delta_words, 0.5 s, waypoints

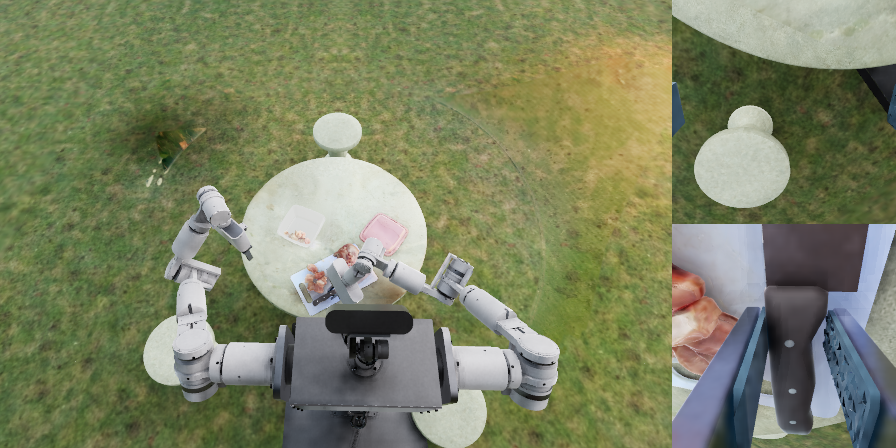R -43 1320 442, -35 94 3, 46 20 -86, 24. L -364 1124 543, 4 100 -5, 75 -6 -66, 94. Camera 1355, -2 87 50, 100 2 0

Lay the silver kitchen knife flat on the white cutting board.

R down 7 tipaway 0 open 15
